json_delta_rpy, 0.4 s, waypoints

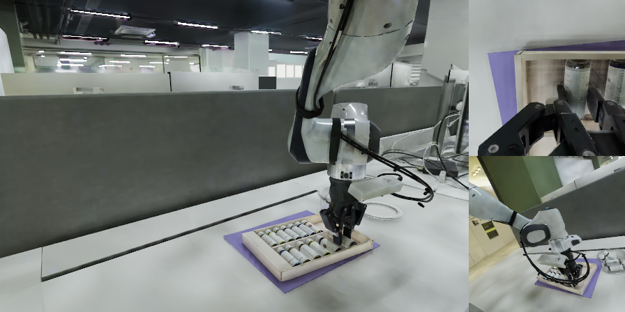R 518 -91 25, -4 0 -100, 18 98 0, 23. Camera 145 492 404, 81 -54 -23, -56 -83 -2

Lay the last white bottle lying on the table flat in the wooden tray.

{"arm": {"position": {"x": -2.2, "y": 7.0, "z": -0.8}, "rotation": {"roll": 0.0, "pitch": -1.8, "yaw": 0.1}, "grip": 0.00}}
